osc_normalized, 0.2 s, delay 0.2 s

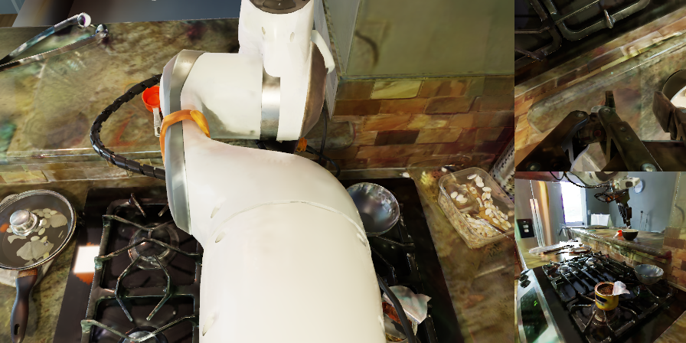R 695 -29 304, 34 3 -94, 39 91 17, 42. Camera 150 -3 873, 61 -1 -79, -3 -100 -1

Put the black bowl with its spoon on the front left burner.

[0.116, 0.071, -0.005, 0.018, 0.002, 0.006, 0.04]
